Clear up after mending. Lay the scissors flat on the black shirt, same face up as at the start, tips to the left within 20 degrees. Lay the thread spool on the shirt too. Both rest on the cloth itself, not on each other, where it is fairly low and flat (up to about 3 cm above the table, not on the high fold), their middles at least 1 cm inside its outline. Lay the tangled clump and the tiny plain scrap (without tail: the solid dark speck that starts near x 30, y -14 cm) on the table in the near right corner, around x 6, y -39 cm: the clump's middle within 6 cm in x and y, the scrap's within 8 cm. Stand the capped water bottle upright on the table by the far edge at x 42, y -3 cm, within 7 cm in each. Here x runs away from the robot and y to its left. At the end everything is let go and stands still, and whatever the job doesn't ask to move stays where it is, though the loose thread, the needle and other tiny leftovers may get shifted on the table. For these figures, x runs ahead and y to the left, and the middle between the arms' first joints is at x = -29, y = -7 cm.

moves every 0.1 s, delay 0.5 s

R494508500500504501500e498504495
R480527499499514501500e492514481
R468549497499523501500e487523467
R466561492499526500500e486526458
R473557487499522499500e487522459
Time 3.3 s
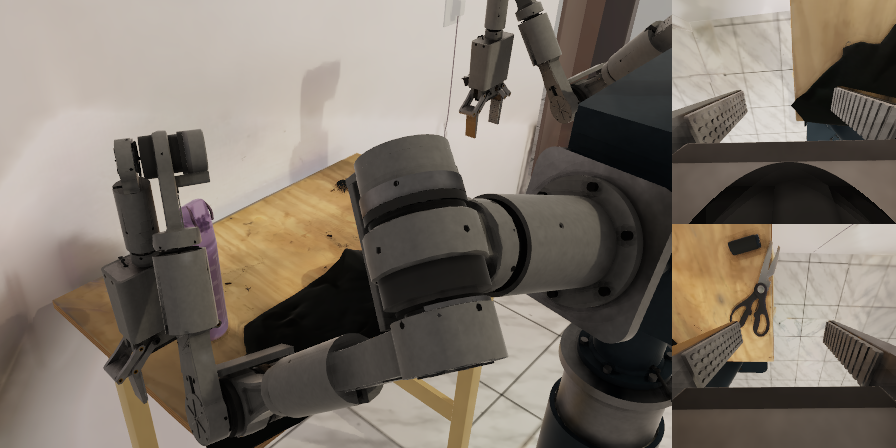C533 R575650566501600500567500574082e613625549 L443663401501600499572500570082e465642372

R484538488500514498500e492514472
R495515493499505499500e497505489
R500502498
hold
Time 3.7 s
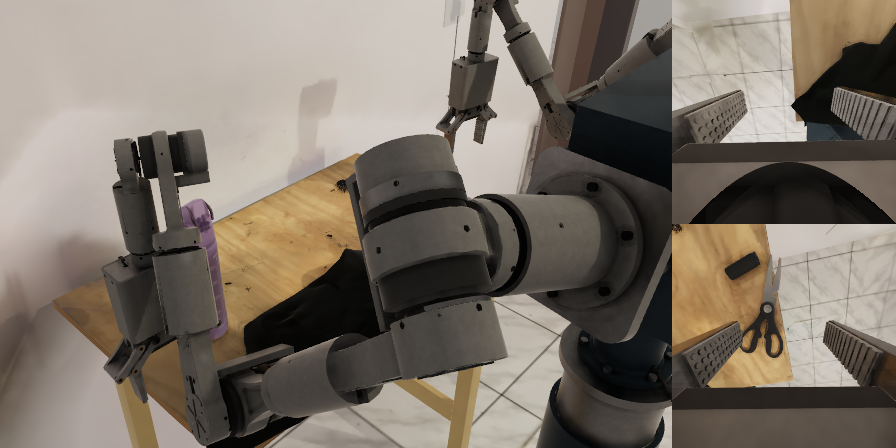C533 R564665567498600500584501555082e609632539 L443663401501600499572500570082e465642372

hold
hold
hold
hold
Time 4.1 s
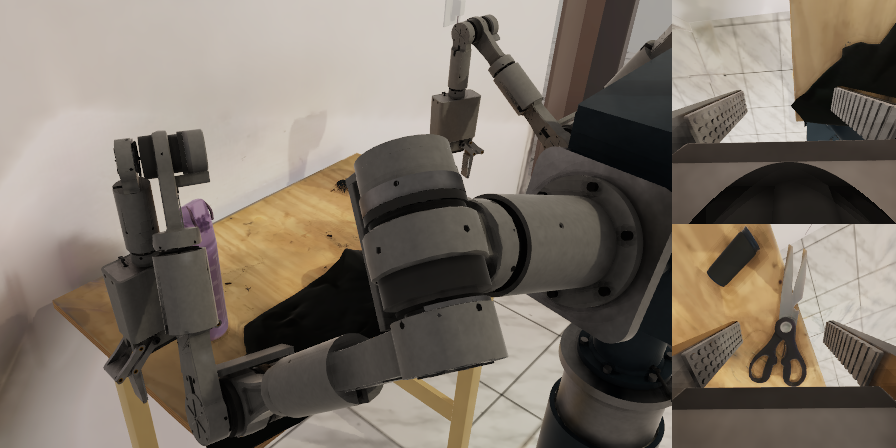C533 R558679563500600499592501540082e606638529 L443663401501600499572500570082e465642372

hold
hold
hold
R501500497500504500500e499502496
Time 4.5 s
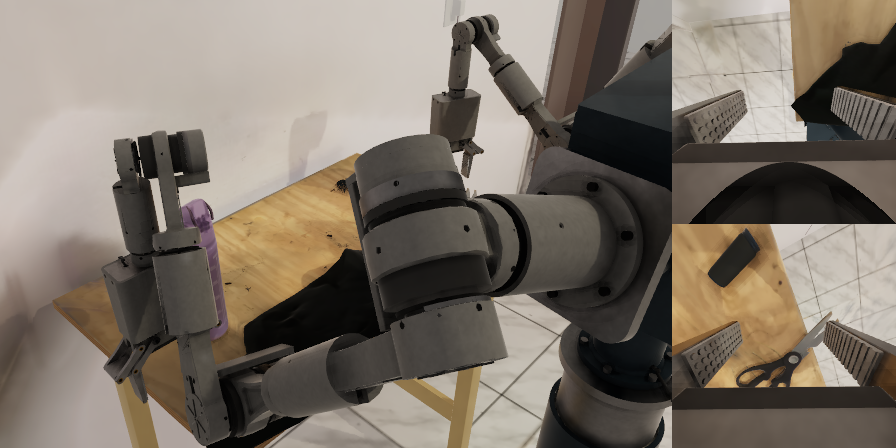C533 R558679563500600499592501540082e606638529 L443663401501600499572500570082e465642372

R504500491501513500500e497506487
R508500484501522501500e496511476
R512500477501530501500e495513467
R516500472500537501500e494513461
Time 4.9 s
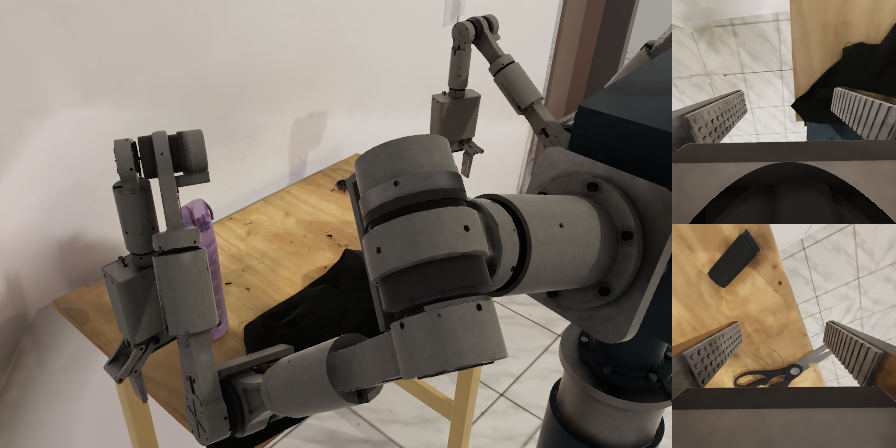C533 R558679563500600499592501540082e606638528 L443663401501600499572500570082e465642372

R519500470499538501500e494512460
R520500471499535500500e495509463
R518501475499529500500e496506469
R510500484499517500500e498503482
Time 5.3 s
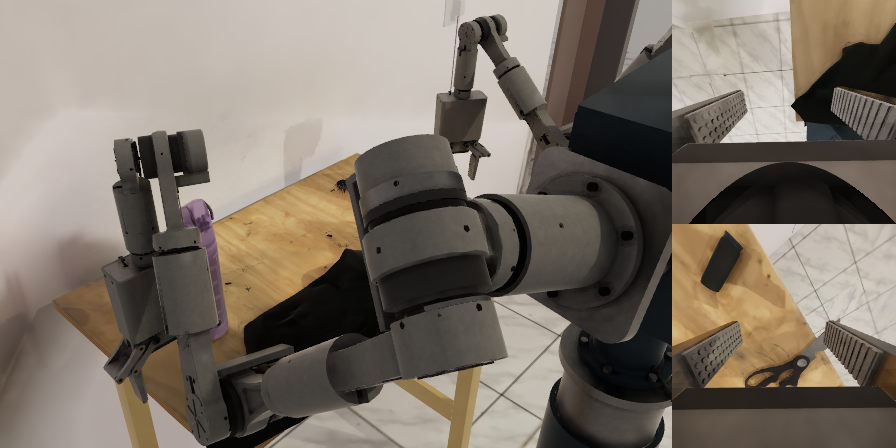C533 R561678559499600502599501514082e605640522 L443663401501600499572500570082e465642372

R503500493499506500500e499501494
hold
hold
hold
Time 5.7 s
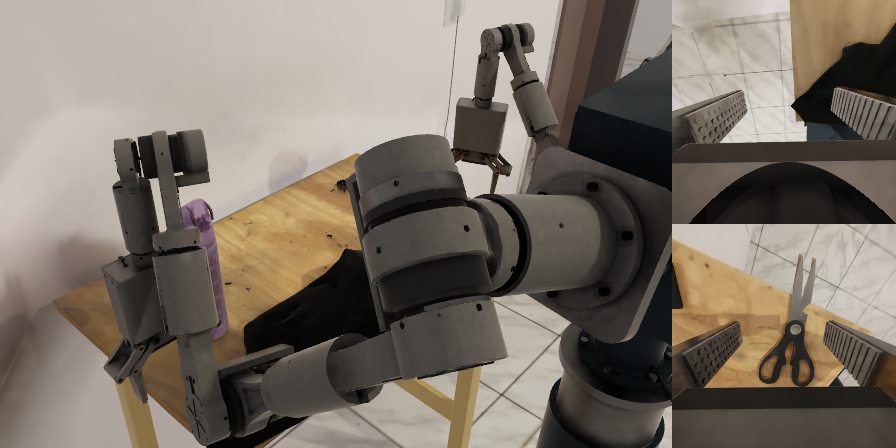C533 R568678549500600502593501465082e603645508 L443663401501600499572500570082e465642372

hold
R500505500500500500482
R500511500500499500482
R500513499500499500473e516507506
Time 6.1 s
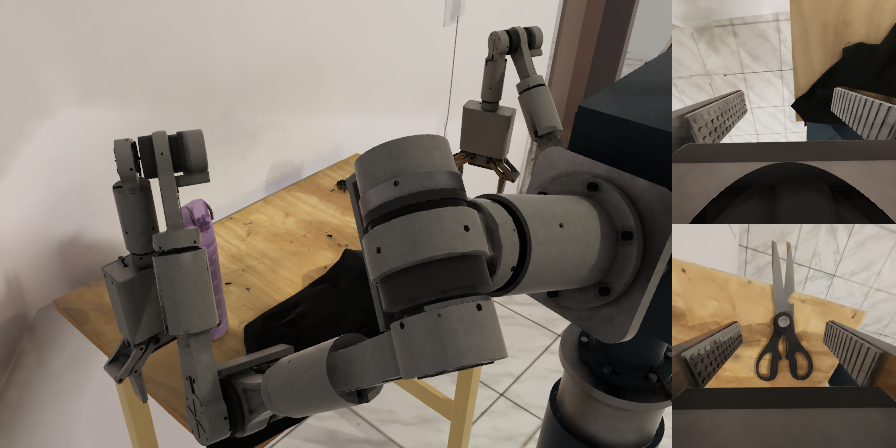C533 R571678545500600500587500451082e603646503 L443663401501600499572500570082e465642372

R500513499500499500489e519508510
R502512501500499499493
R501511500
R500507499e513504509
R500505500e516504515
R502505502
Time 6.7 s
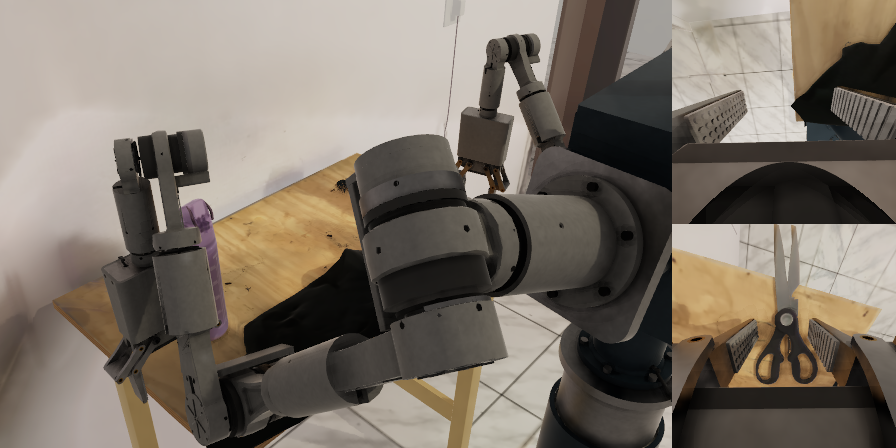C533 R570682544499600500587501451052e606648503 L443663401501600499572500570082e465642372

R502503501500500500460
R500501500500500500460e504501503
R500500500500500500464
R501500501500499500469
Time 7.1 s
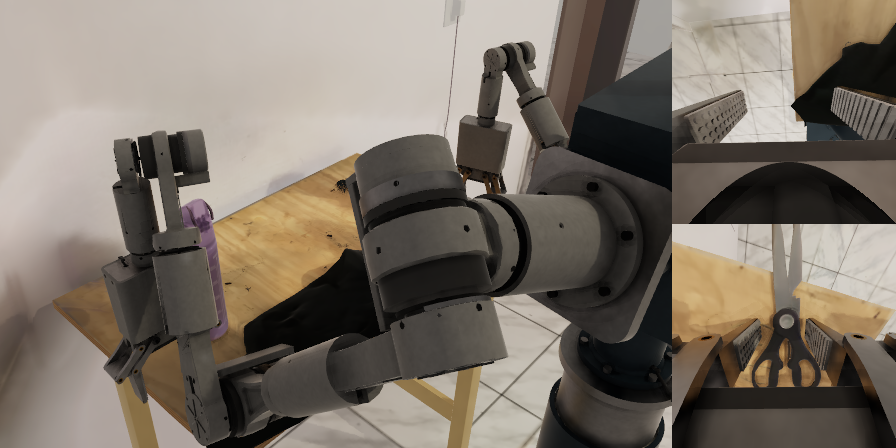C533 R570686543499600500587500452049e610649505 L443663401501600499572500570082e465642372

R501500500500500500469
R500500500500500500469
R500496500
R500491500
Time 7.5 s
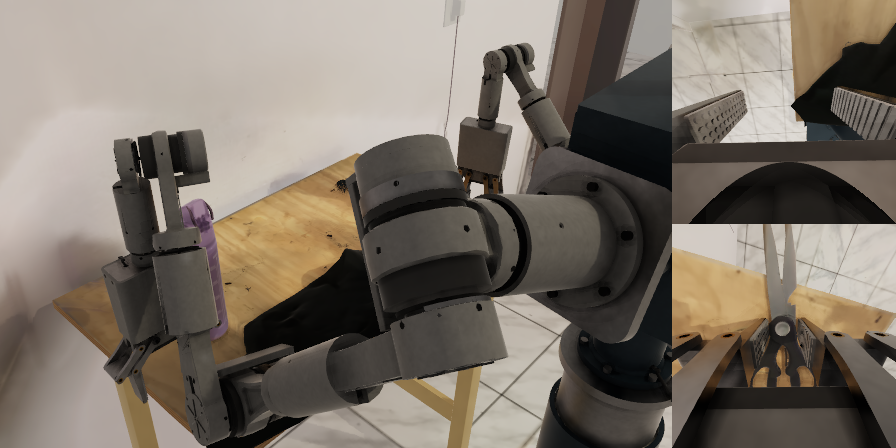C533 R571687544500600500587500451032e613650507 L443663401501600499572500570082e465642372

R499489500
R499489501e505497518
R500489501e508497520
R502489502
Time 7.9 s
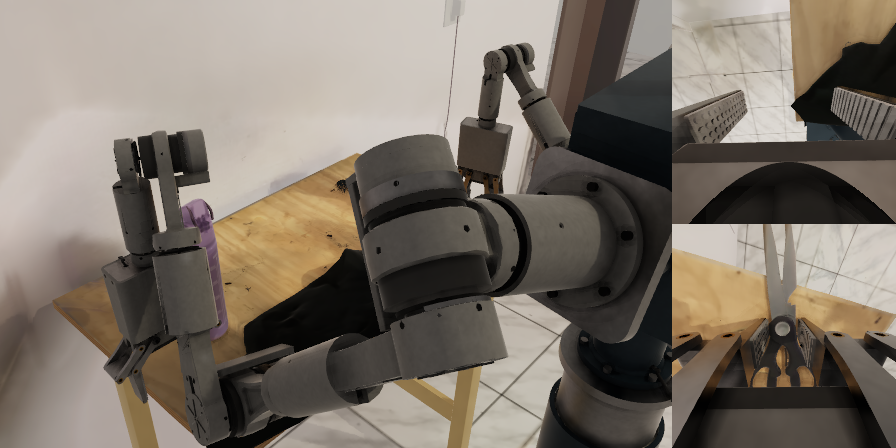C533 R571687544500600500587500451032e613650508 L443663401501600499572500570082e465642372

R501490501
R500490501
R499494501e503497510
Re504499507
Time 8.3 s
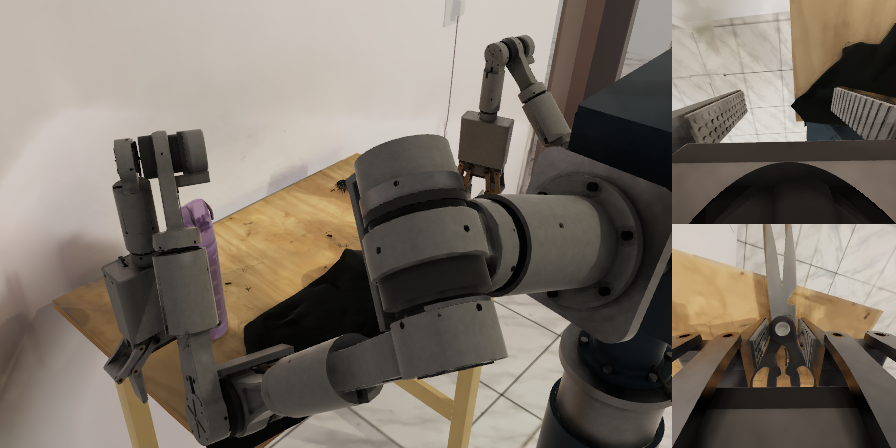C533 R571683544500600499587500451032e613649512 L443663401501600499572500570082e465642372

hold
hold
hold
R497500498500498500490e499500500
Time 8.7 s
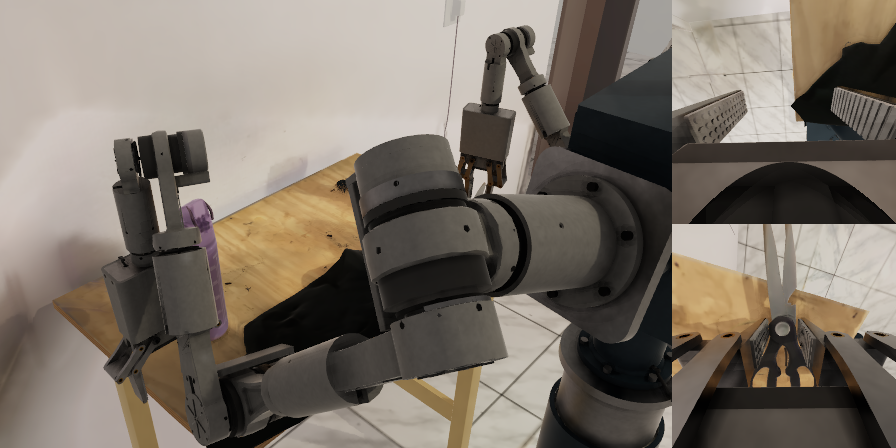C533 R571679544500600499588500452032e613648516 L443663401501600499572500570082e465642372

R489498494500492501490e496498500
R477496489500483503490e491496500
R467494483500475504490e487493500
R459491475500468504490e482490500
R453489468500463504490e479487500
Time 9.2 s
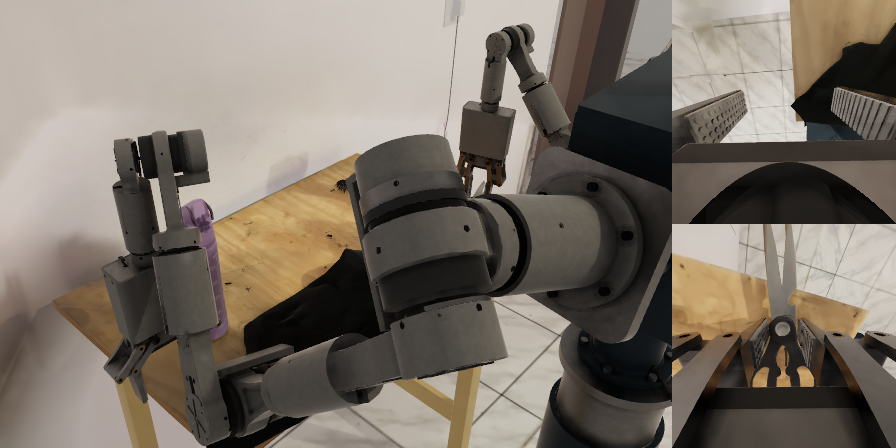C533 R571678544500600500587500451032e614647517 L443663401501600499572500570082e465642372

R450488461501458505490e477485500
R451487454501454505490e476484499
R454487449502452505490e474482499
R459487445503451505490e475480498
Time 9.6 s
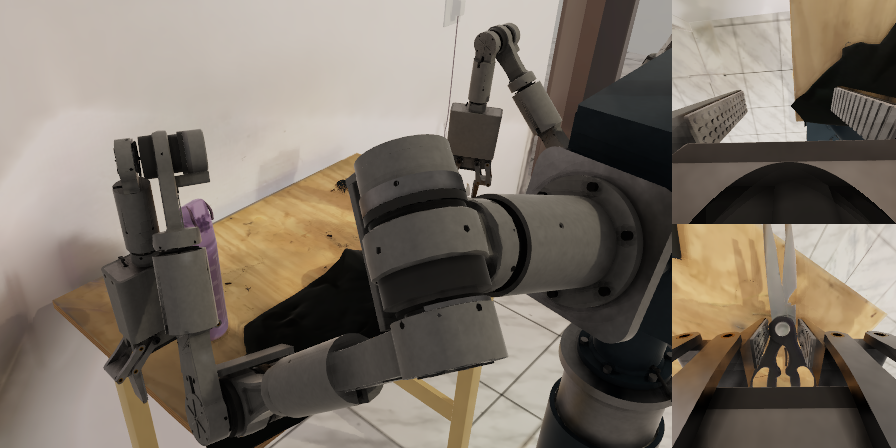C533 R560676539496600499598504481032e609645518 L443663401501600499572500570082e465642372

R465488442504449504490e474478498
R473490442504450502490e474477498
R480493444504451501490e475476497
R487496449505454501490e478476497
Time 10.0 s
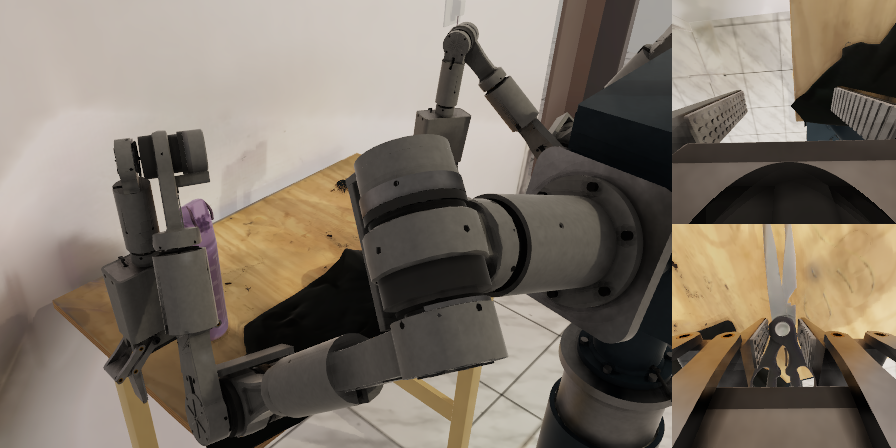C533 R539672520490599495588511546032e599638517 L443663401501600499572500570082e465642372

R493499455505457500490e480477497
R498501461505460499490e481477496
R501503468505465499490e483479496
R503504475505469498490e486480496
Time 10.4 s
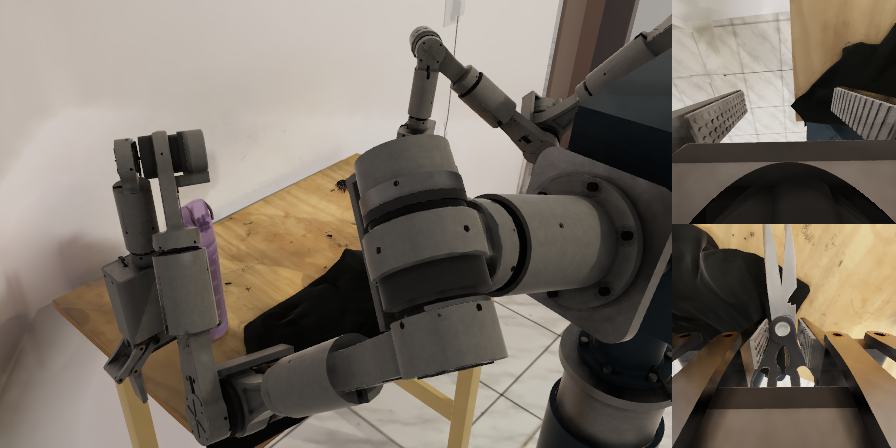C533 R525667495490599492529511595032e589629517 L443663401501600499572500570082e465642372

R504505482505475498490e488483496
R504504488504480498490e491486497
R503503492503486498490e493490498
R501502496501492499490e496494499
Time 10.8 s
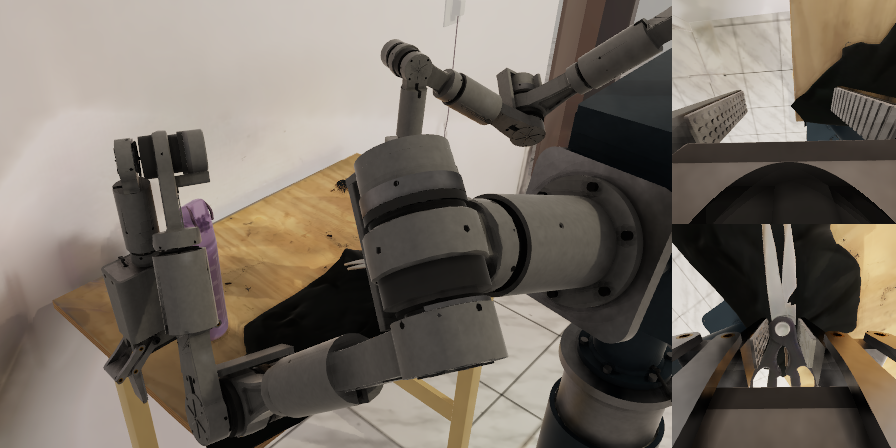C533 R523668476495600494465504594032e580620515 L443663401501600499572500570082e465642372

Re499498500
hold
hold
hold
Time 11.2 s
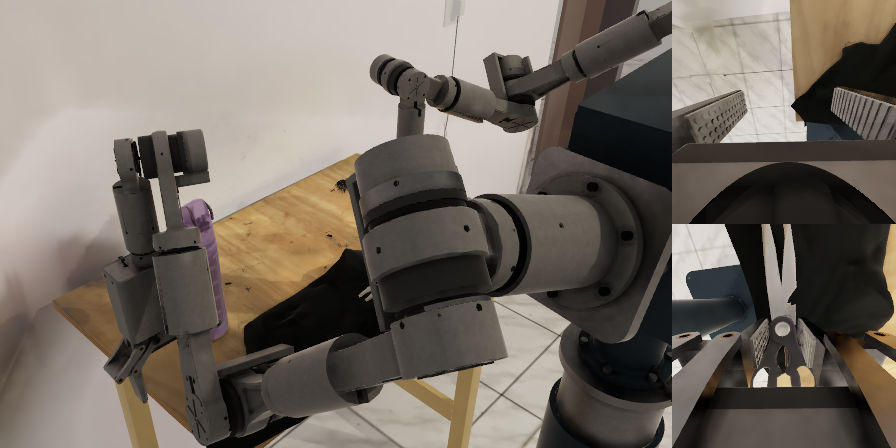C533 R524670469500600499434501575032e576613514 L443663401501600499572500570082e465642372

hold
R500505500
R500510500
R501512500
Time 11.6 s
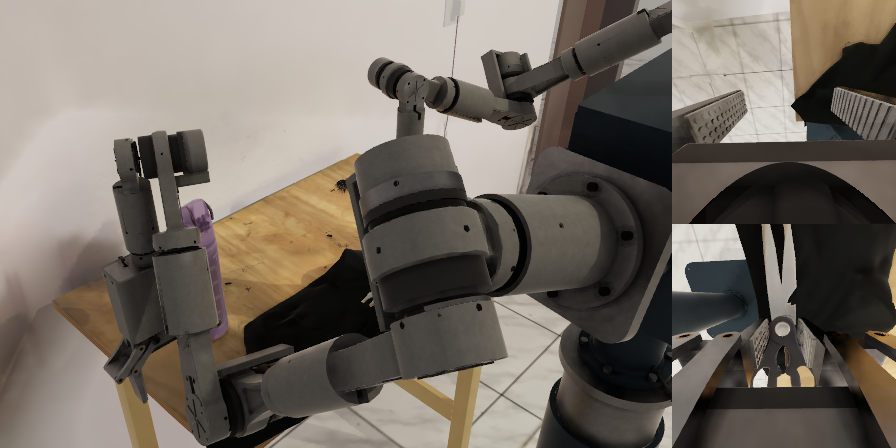C533 R524670468500600499431501572032e575612513 L443663401501600499572500570082e465642372

R501513500
R500512500e500496506
R500511500e499494508
R500507502
R500504501
R500505500
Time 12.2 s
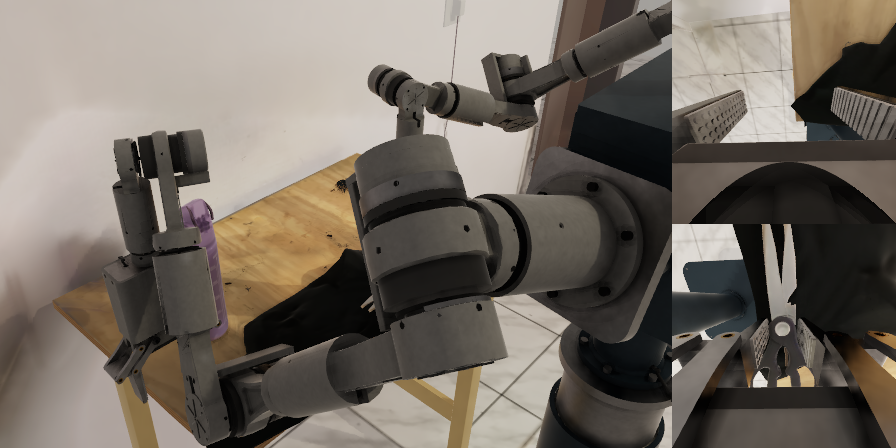C533 R524673467500600499430501572032e576613514 L443663401501600499572500570082e465642372

R500506500
R500505500e499494505
R501503500500500500514e498493505
R500501502501500500512
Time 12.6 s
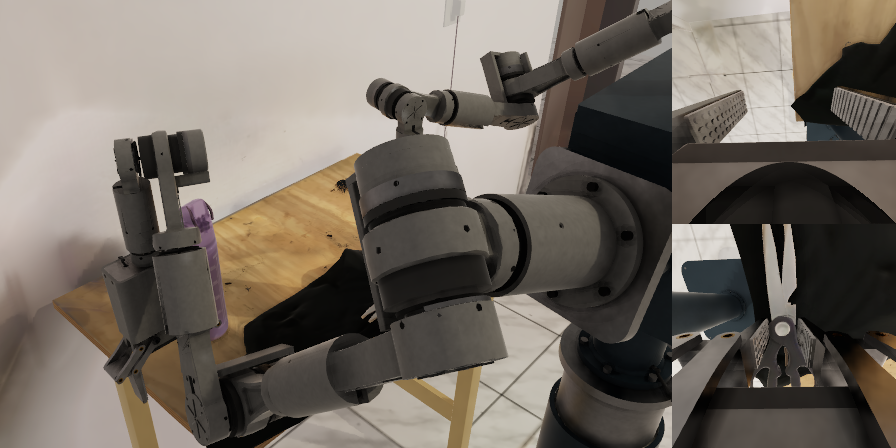C533 R524678467500600499430501571032e576613515 L443663401501600499572500570082e465642372

R500500500501500500511
R500500500500500500506
hold
hold
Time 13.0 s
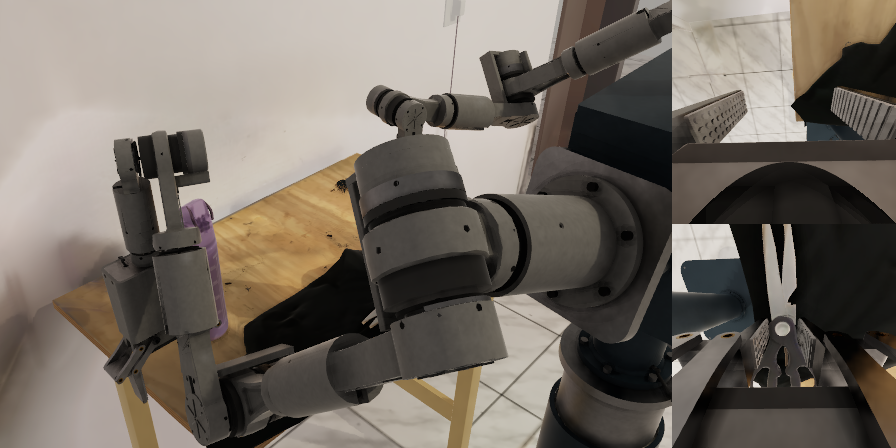C533 R525680466500600498430501571032e576613516 L443663401501600499572500570082e465642372

hold
R500494500
R500489500
R499488500
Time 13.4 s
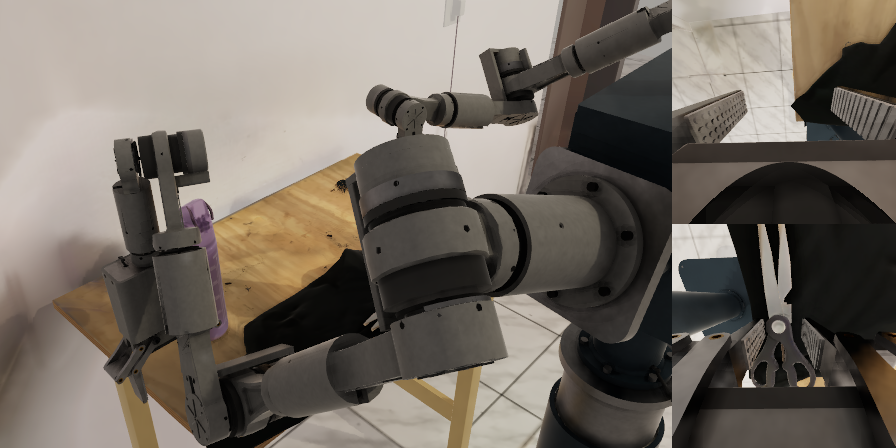C533 R524680467500600499430501572041e576612516 L443663401501600499572500570082e465642372

R500488500
R500489500
R499489500e495487505
R499494500e496488505
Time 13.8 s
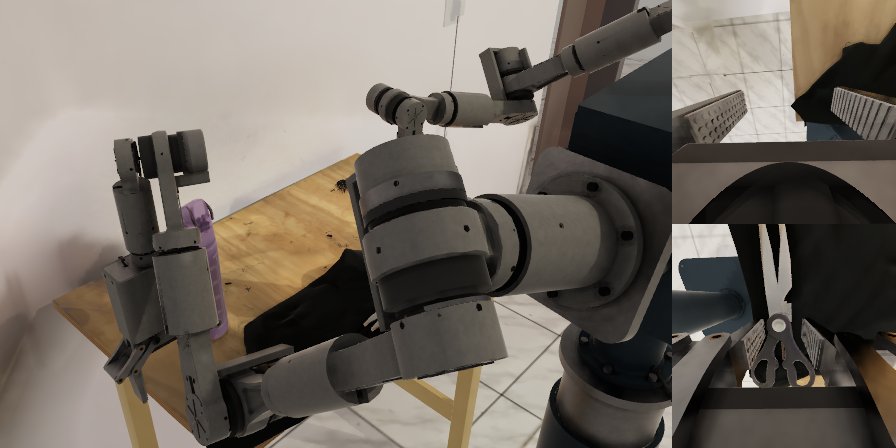C533 R525679467500600499430501571041e576611516 L443663401501600499572500570082e465642372

R499498501
hold
hold
hold
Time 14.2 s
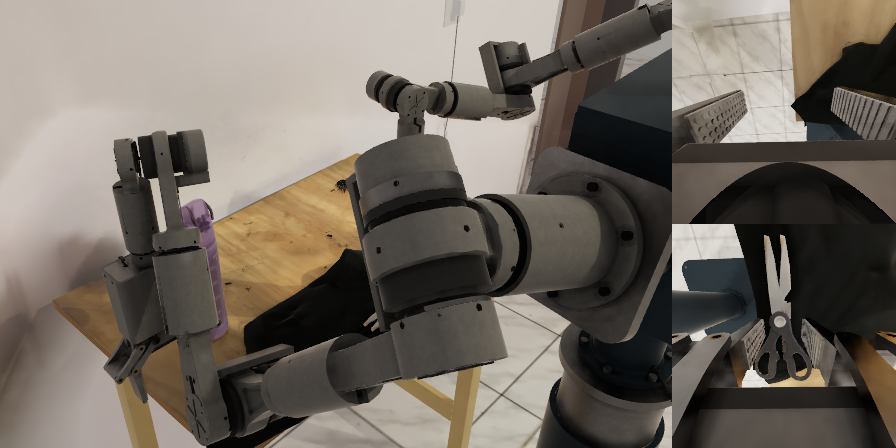C533 R525674467500600499430501571041e575609517 L443663401501600499572500570082e465642372

R498499502500502500500e500501501
R493498506499508501500e502502502
R488496512499514502500e504504504
R483494520499520503500e505506505
R479493528498527504500e507508507
R478493536497533504500e508509508
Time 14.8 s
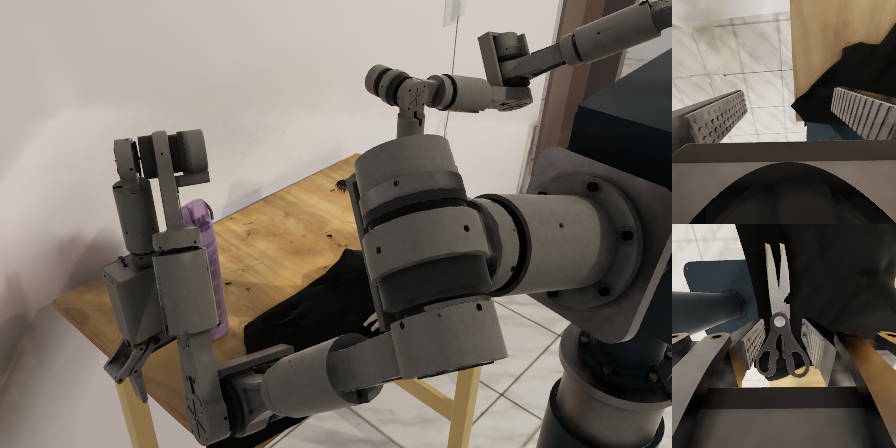C533 R524672467500600499430500572041e573606518 L443663401501600499572500570082e465642372

R479493544496537503500e509510509
R481495552496540502500e510511509
R486497560496544502500e511511510
R493498566496547502500e513512511
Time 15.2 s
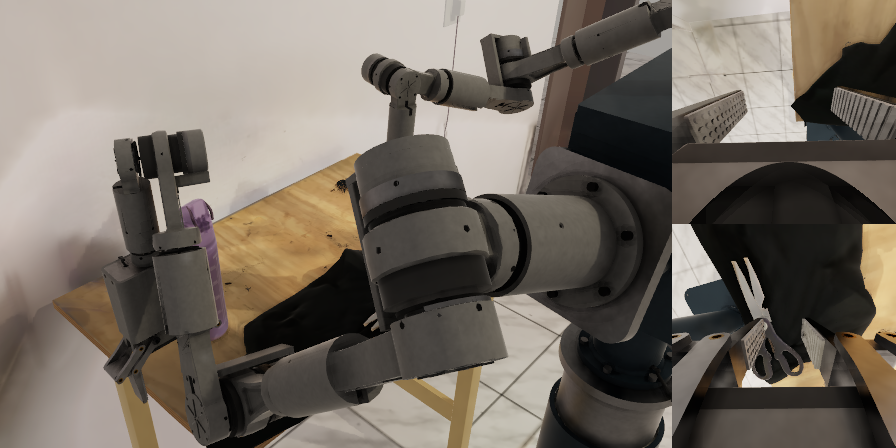C533 R518670473496600498451499587041e575608519 L443663401501600499572500570082e465642372

R499501572496549501500e513512511
R508505573496549499500e513511511
R517507574496549499500e513510511
R524508572496548498500e514511511
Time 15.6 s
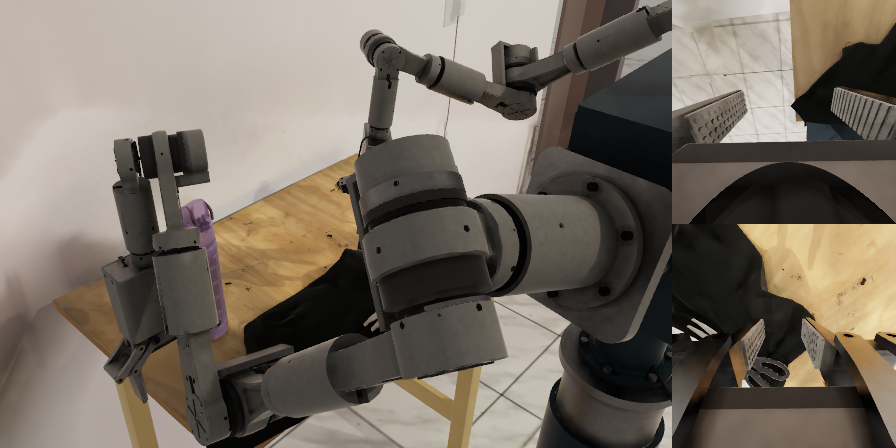C533 R509667491490599497500503600041e578611523 L443663401501600499572500570082e465642372

R530510568496546497500e514509511
R535512561496543497500e514509510
R538512555497540497500e514509509
R537511545498536497500e513508508
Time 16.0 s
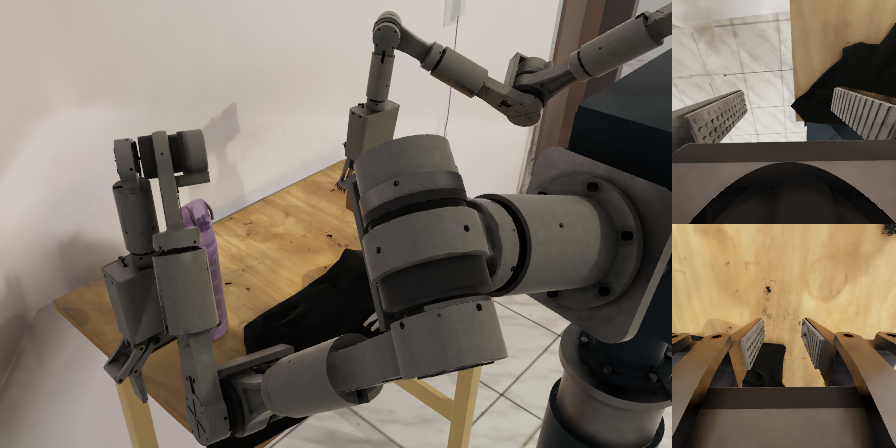C533 R509668526488599500575509565041e584617528 L443663401501600499572500570082e465642372

R535510537498531497500e511506507
R529508529498524497500e508504506
R522506520499517498500e506503504
R513504510500510499500e504503502
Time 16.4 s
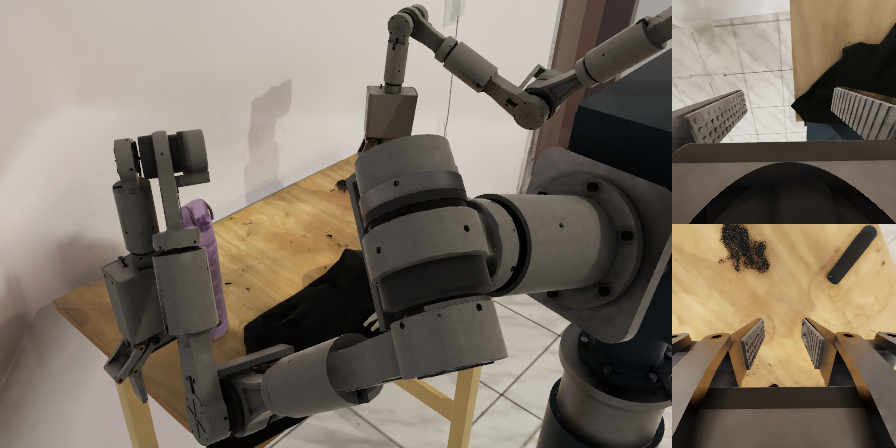C533 R523672555493600501600507501041e590621532 L443663401501600499572500570082e465642372

R504502503500503499500e501501501
hold
hold
hold
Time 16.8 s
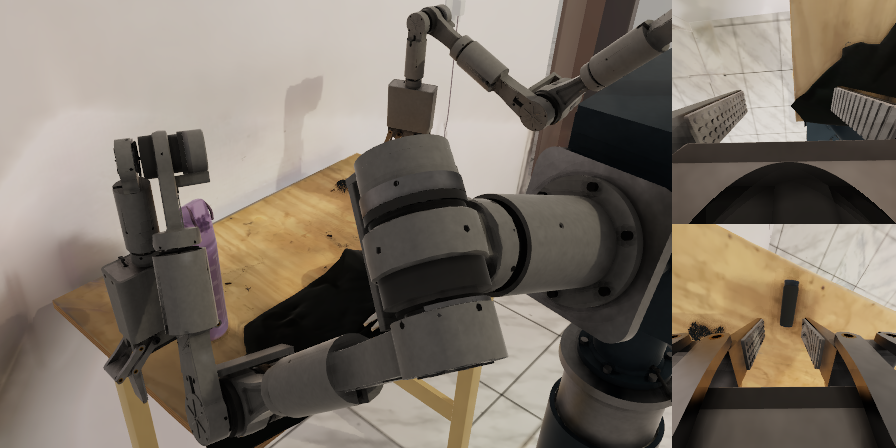C533 R535676569498600500592502462041e594623535 L443663401501600499572500570082e465642372

hold
R500505501500502500500
R500511502500503500500
R500513502499503500500
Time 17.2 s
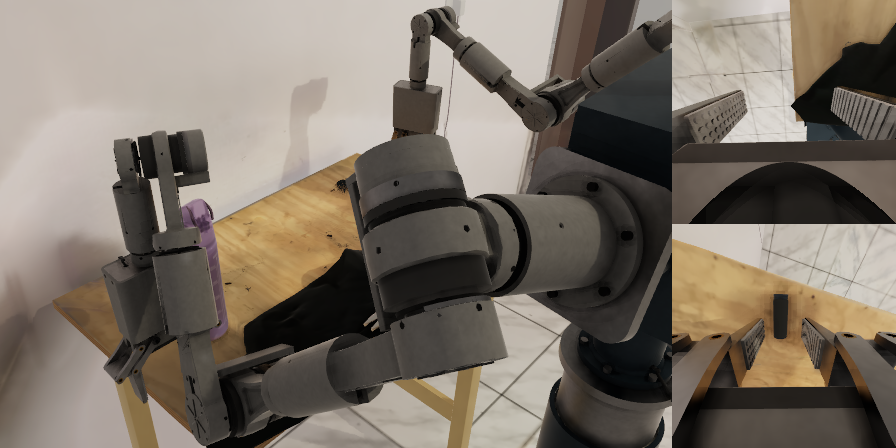C533 R539678572500600500588500453041e595624535 L443663401501600499572500570082e465642372

R500513502499503500500
R500513501
R500513500
R500510500
R500506500
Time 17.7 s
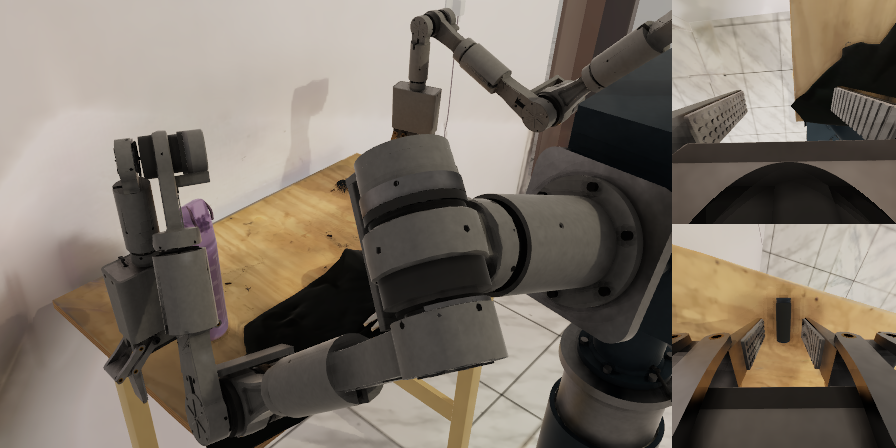C533 R539679573500600500587500451041e595624535 L443663401501600499572500570082e465642372

R500503500500500500476
R500501500500500500476
R500500500500500500483
hold
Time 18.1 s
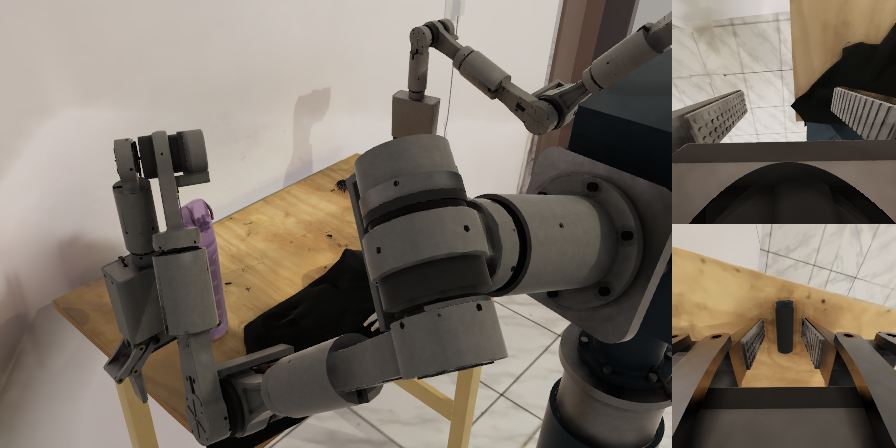C533 R539685574500600500586500449041e596625535 L443663401501600499572500570082e465642372

hold
hold
hold
R500494500
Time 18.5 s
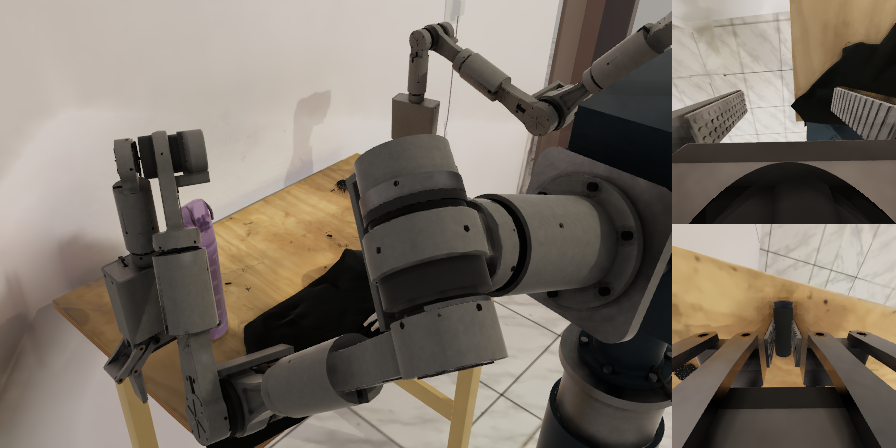C533 R539686574500600500586500449018e596626534 L443663401501600499572500570082e465642372

R500488499
R500486500
R499486501
R499487501
R500486501
R500486500
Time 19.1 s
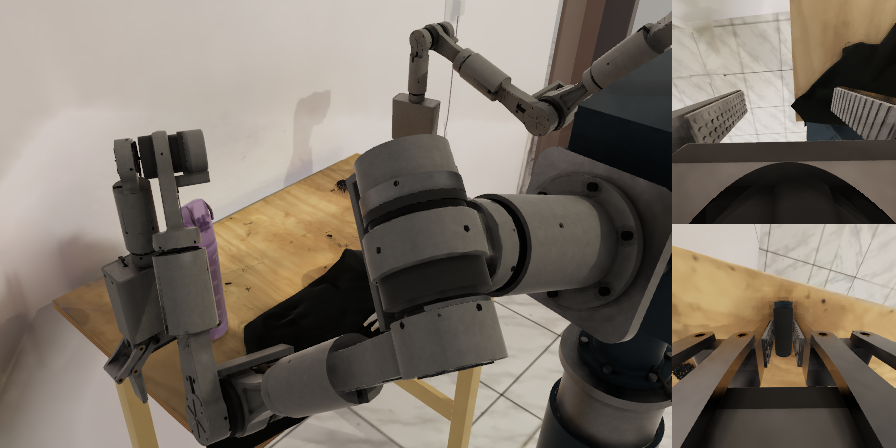C533 R539685573500600499586499449019e596625535 L443663401501600499572500570082e465642372

R499486500
R499487501
R500487501
R500492500
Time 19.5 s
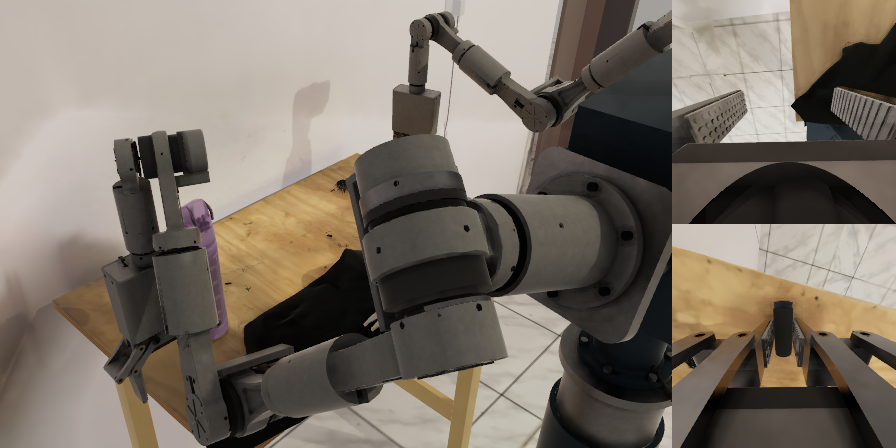C533 R539680573500600499586499449019e595624535 L443663401501600499572500570082e465642372

R499498501
hold
hold
hold
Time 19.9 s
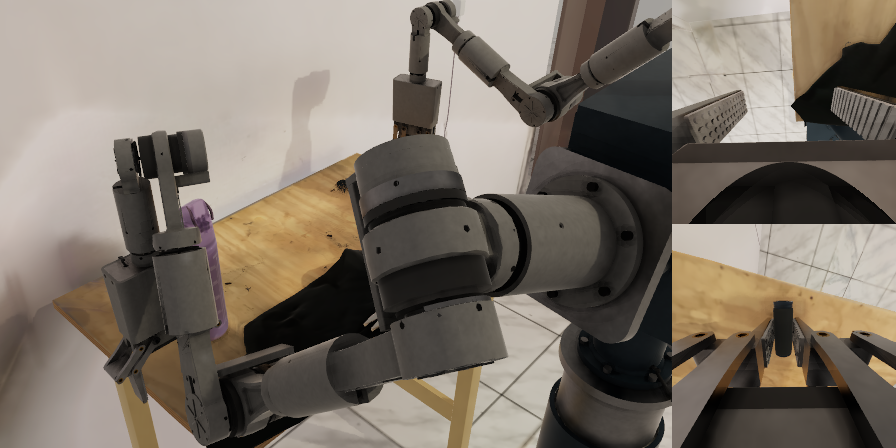C533 R539674573500600499586499449019e594622537 L443663401501600499572500570082e465642372

R494500493500498501500e499501497
R475500476500490503500e493501490
R453498451500481505500e485499481
R437495425500473507500e478497473
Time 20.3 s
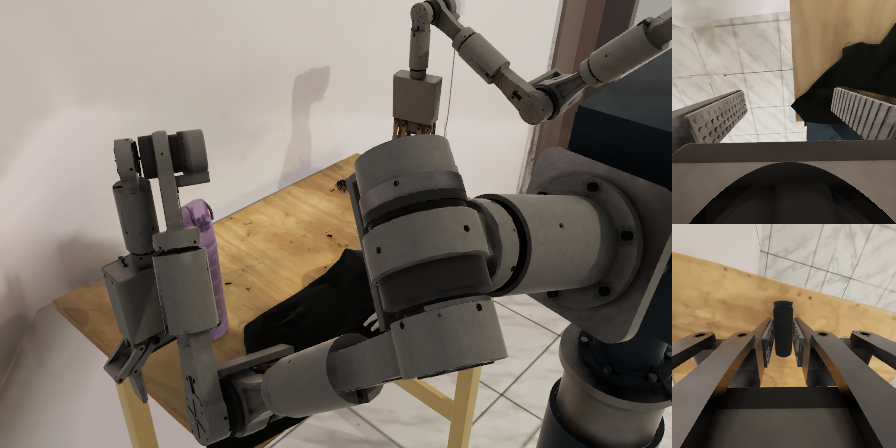C533 R539673573500600499586499449019e593621537 L443663401501600499572500570082e465642372

R429493401500467509500e475495467
R431489381500463510500e474493462
R442486367499460510500e474491459
R457484360499460510500e476489458
R474483361499462509500e479489458
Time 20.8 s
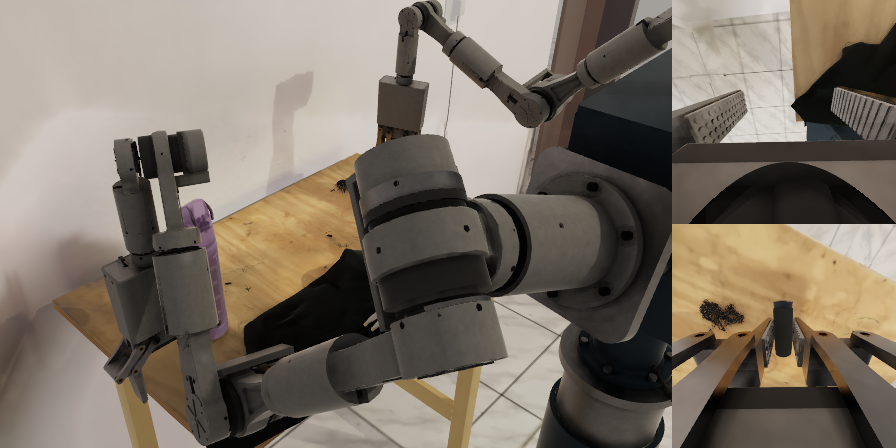C533 R529672563496600499592503462019e590621533 L443663401501600499572500570082e465642372

R490485372499466507500e483489462
R502488392499472506500e487490468
R508492419499478505500e492493476
R507496454500487503500e495495486
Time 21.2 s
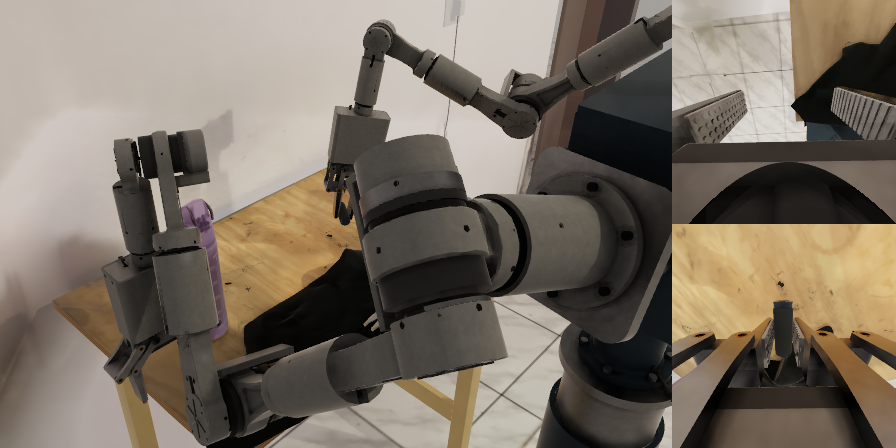C533 R498667506482598491595520523019e578617516 L443663401501600499572500570082e465642372

R503498484500496501500e498498494
R500499497
hold
hold
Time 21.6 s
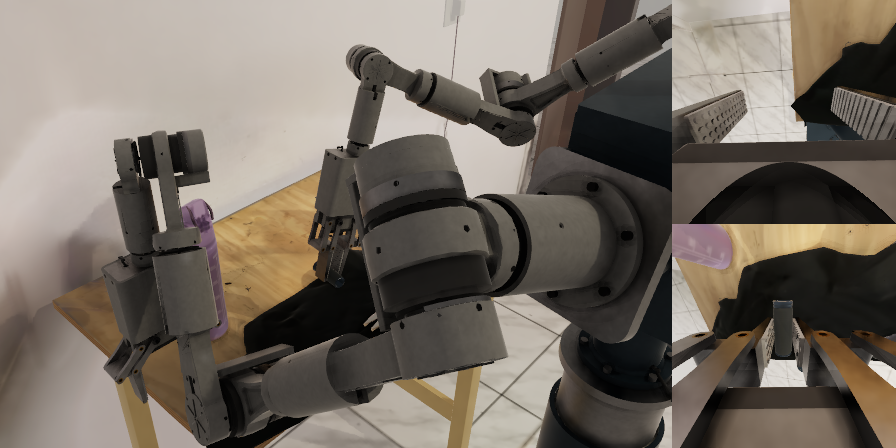C533 R494661454478595478571531563019e572613501 L443663401501600499572500570082e465642372

hold
R500506500
R500511500
R500512500e500496512
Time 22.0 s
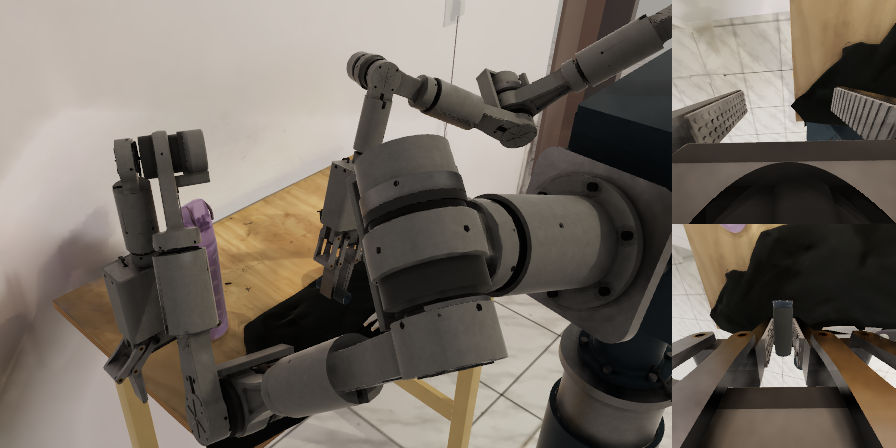C533 R496660446479595477566532568019e571613498 L443663401501600499572500570082e465642372

R500512500e499493515
R500513504
R501513502
R501512501e500496508
R500512500e498493510
R500513502
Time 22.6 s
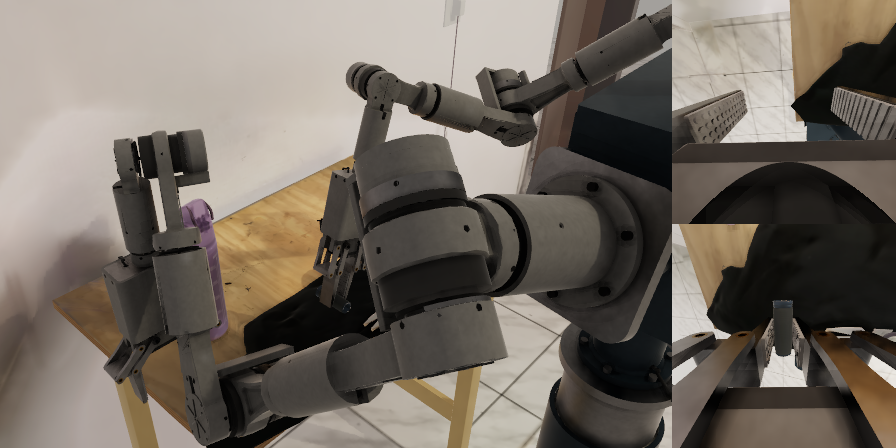C533 R495664445478595476566532568019e571613500 L443663401501600499572500570082e465642372

R500512501
R500512500
R500512500e499494507
R501513500e498492509
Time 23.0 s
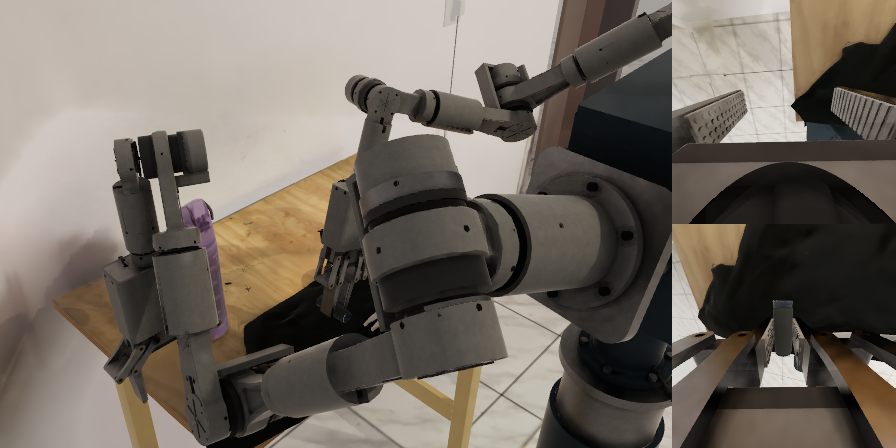C533 R496669446478595476566532568019e572613503 L443663401501600499572500570082e465642372

R500513503
R500509502
R501506500
R500506500e498494503
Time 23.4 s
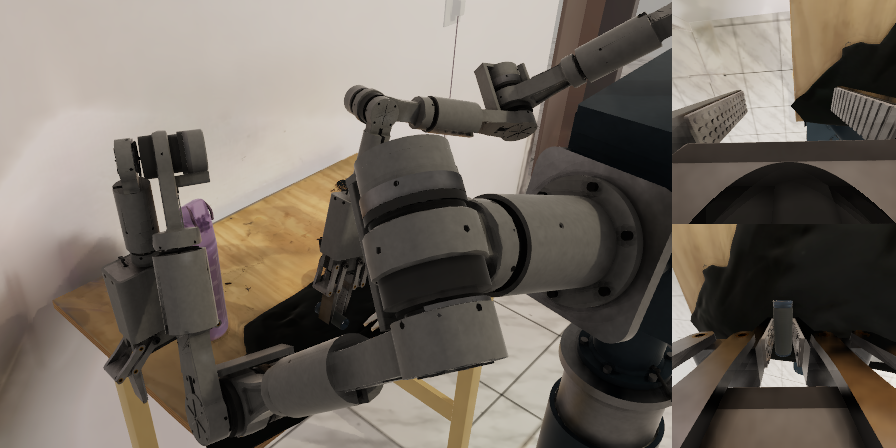C533 R495673446478595477566532568019e572613504 L443663401501600499572500570082e465642372

R500506500e497492505
R500503502501500500515
R499500501500500500515
R500500500500500500512
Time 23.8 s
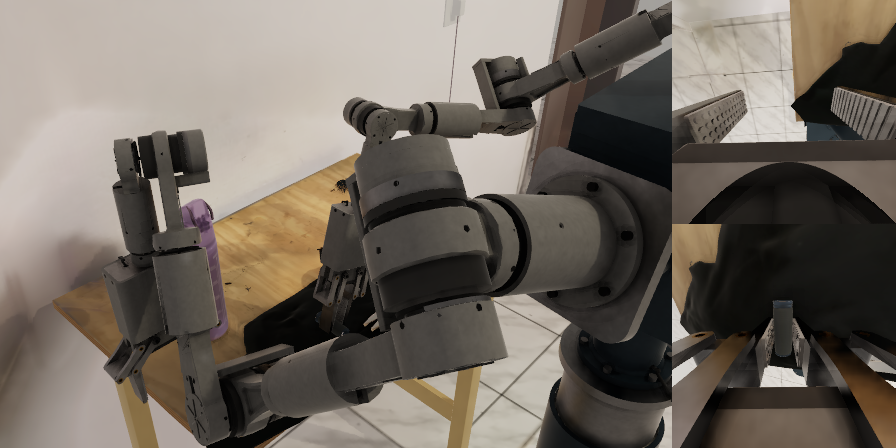C533 R495679446478595477566532568019e572612507 L443663401501600499572500570082e465642372

hold
hold
hold
hold
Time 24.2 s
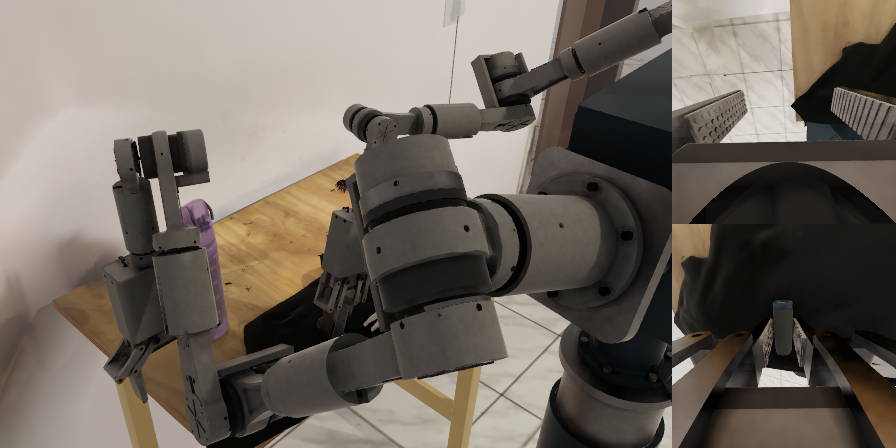C533 R495681446478595477566532568026e572611508 L443663401501600499572500570082e465642372

R500494500
R500488500
R499486501
R499486500
R499486500500500500512e494484506
R499486500500500500512e494483507
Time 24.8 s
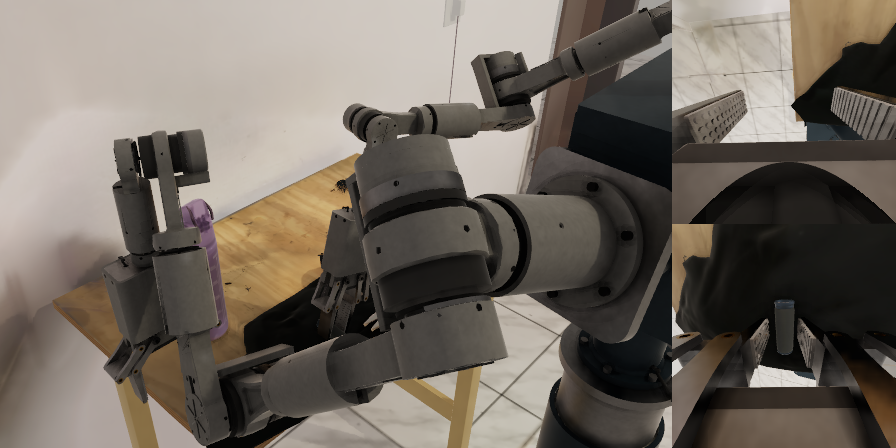C533 R496681446478595477566532568032e572610508 L443663401501600499572500570082e465642372

R499486502501500500519
R499486500500500500513
R499486500500500500518
R500486500500500500513
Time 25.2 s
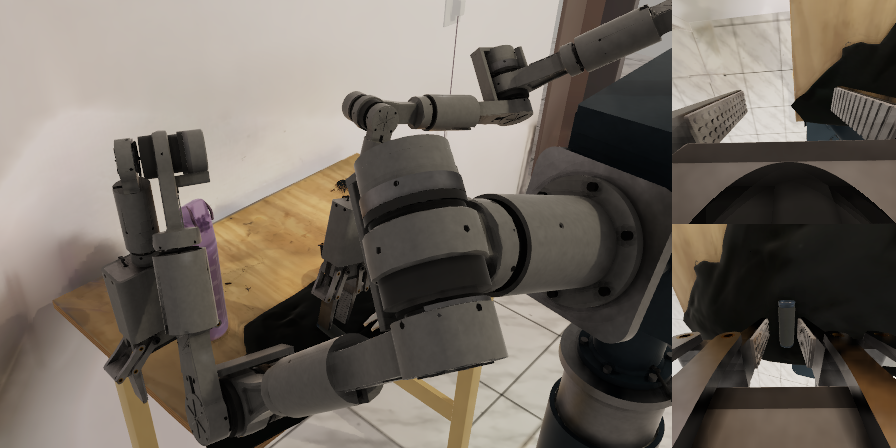C533 R496675446479595477566532568033e571607509 L443663401501600499572500570082e465642372

R500487500500500501518e496486506
R499487500500500501513e496484507
R499492502501500500509
R499498501
